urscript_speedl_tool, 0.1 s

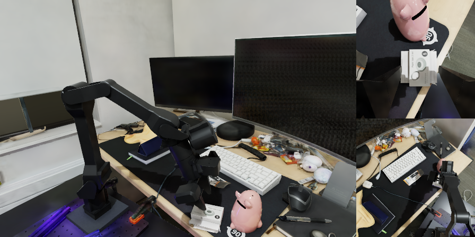R 58 431 516, 40 91 -13, -34 2 -94, 65. Camera 508, -2 33 94, 100 5 0

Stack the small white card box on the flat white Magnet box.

halt
